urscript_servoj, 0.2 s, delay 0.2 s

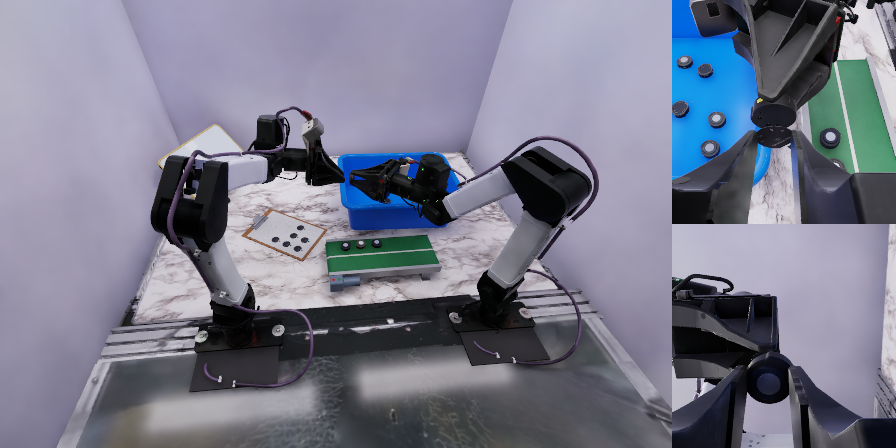R joints 31 87 33 58 -25 95, 300 -2 231, 56 82 5, -3 8 -100, 27. L joints -19 84 58 11 73 15, 295 46 247, -2 -100 -9, -100 2 1, 22. Camera -386 112 710, 73 -6 -68, -8 -100 0
servoj([0.5449, 1.5238, 0.5805, 1.0118, -0.4276, 1.6551]) # right
rq_move(179) # right
servoj([-0.3246, 1.4733, 1.0050, 0.1913, 1.2657, 0.2632]) # left
rq_move(192) # left

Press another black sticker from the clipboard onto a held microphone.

rq_move(213) # right
servoj([-0.3523, 1.4897, 0.9990, 0.2283, 1.2387, 0.2379]) # left
rq_move(221) # left
